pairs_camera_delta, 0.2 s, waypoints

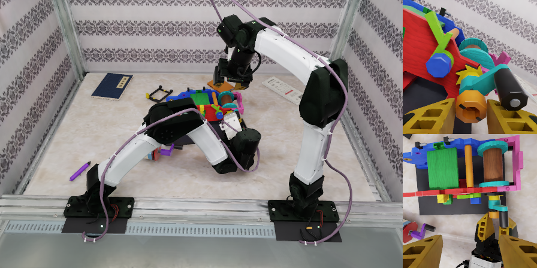R 84 -154 1008, -20 42 88, 98 11 17, 49. L 111 -36 1112, -12 -67 74, 90 -39 -20, 24. Camera 820, 0 -73 -69

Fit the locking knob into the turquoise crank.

R: position x=+0 y=+0 z=+0 rotation rx=+0.1 ry=+0.0 rz=+0.0 | L: position x=-4 y=-5 z=+4 rotation rx=+0.0 ry=-0.8 rz=+1.8 grip=-24
